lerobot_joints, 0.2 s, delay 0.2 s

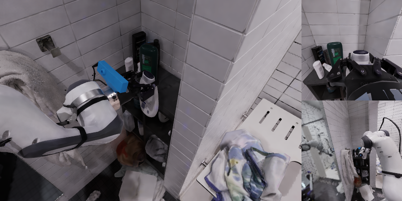R joints 22 22 -31 -110 -133 141 -25, 764 -172 322, 81 -58 -7, -58 -81 0, 69. Camera 241 -296 824, 63 15 -76, 23 -97 0
{"j1.pos": 21.5, "j2.pos": 21.9, "j3.pos": -30.6, "j4.pos": -110.1, "j5.pos": -133.1, "j6.pos": 141.3, "j7.pos": -25.2, "grip.pos": 79}

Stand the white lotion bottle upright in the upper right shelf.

{"j1.pos": 21.8, "j2.pos": 28.0, "j3.pos": -28.6, "j4.pos": -113.3, "j5.pos": -140.8, "j6.pos": 131.3, "j7.pos": -13.7, "grip.pos": 33}
